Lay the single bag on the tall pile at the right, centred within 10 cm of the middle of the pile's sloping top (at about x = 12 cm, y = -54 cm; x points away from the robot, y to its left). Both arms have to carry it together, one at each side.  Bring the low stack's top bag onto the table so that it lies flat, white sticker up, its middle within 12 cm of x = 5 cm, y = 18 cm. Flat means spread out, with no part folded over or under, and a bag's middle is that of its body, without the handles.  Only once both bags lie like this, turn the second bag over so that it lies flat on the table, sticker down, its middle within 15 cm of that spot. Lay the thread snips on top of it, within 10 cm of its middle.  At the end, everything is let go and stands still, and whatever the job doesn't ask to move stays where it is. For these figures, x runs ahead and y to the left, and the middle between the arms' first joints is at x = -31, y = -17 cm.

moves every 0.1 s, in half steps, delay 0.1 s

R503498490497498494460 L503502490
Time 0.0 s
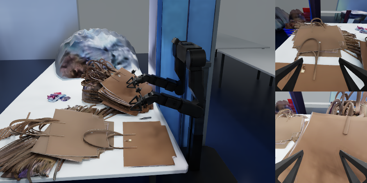C520 R474670758408538494493498600092e589678778 L484669641407537490489499599100e602679642

R506496481493498489460 L504502484500502498500
R510484465486496484460 L512508461499500494492
R514474447482492478465 L517508437497500492492
R513464433478490476481 L527516414495500487488
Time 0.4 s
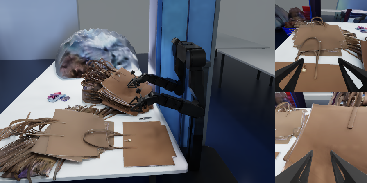C520 R477671752417554488489506599032e586679776 L486670633409540491489498599089e604677636

R515464429477488473495 L534524401495500485492
R515466429479486474500 L542532384496500481485
R518470427481486474500 L545538374494498479489
R516480425484490476500 L546538364494498477484
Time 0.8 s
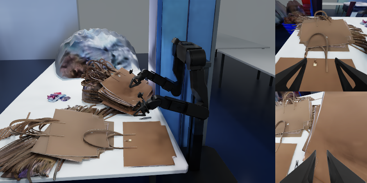C520 R481669742432569476485519597029e579679771 L493673615413549491490501600071e609672623

R517490417486492476500e457498471 L546540368496498477490
R519504410490496477500e463498472 L546540364494498477484
R517514411498496480500 L548542368497498476490
R520522406497496476500 L548546370497496476487
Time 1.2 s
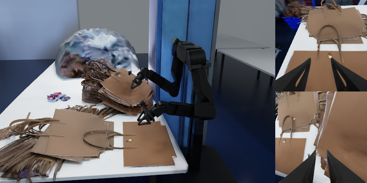C520 R486670725446579471487527596029e568678768 L502680588422562491492504600048e615661606

R523528400495496473500e425482524 L545546374498498478492
R518528405494496477500e396468570 L546554382498498478490
R513538435512490485500e410470551 L546558384498496478495
R519556434503498486500 L545564396498496480494
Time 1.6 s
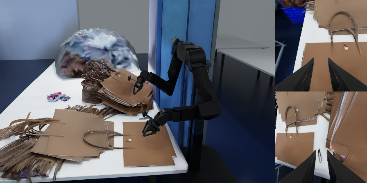C520 R489675711456584469493531595029e560676768 L508688569430571490493507600037e616653596

R531566419499494490500 L544568402498496480500
R538582426495500489500 L539566418500498480500
R541592432497500492500e538514468 L532562427500498482500
R541594436497500492500e531510473 L516546443499498488500
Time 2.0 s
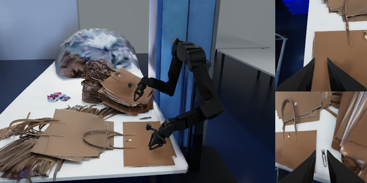C520 R494688698457584467492533594029e561677763 L516700553439578489492508599033e615647590

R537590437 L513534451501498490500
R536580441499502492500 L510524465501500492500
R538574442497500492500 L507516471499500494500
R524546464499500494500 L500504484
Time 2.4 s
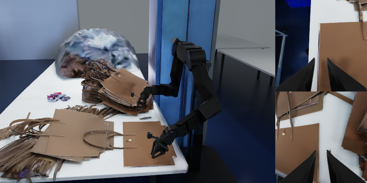C520 R499704687457584467493533594029e567679758 L519706546443582489492508599033e611644587

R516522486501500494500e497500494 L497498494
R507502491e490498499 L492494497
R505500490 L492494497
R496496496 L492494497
